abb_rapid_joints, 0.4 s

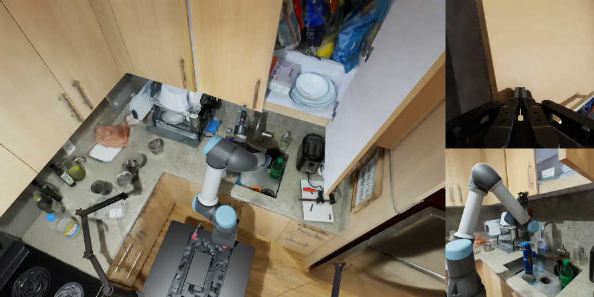R joints -197 -68 120 -274 -73 -76, 545 51 761, 76 7 64, -64 -6 76, 1. Camera -444 -110 1876, 52 15 -84, 28 -96 0
MoveAbsJ [-196.6,-68.2,119.9,-273.9,-73.5,-75.5], vmax, fine, tool0;
g_MoveTo 1.3;

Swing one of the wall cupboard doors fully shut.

MoveAbsJ [-196.5,-67.8,119.1,-272.9,-73.7,-75.8], vmax, fine, tool0;
g_MoveTo 0.0;
